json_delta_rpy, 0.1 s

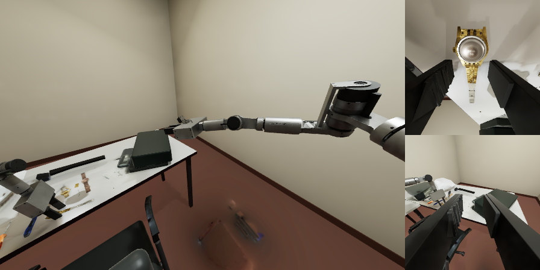R 665 145 408, 41 88 -26, 91 -42 0, 31. L 538 719 16, 12 -22 -97, 85 53 -1, 51. Base. Camera 121 0 648, 90 0 -44, 0 -100 0

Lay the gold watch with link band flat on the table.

{"right": {"grip": 0.42}, "left": {"grip": 0.70}}
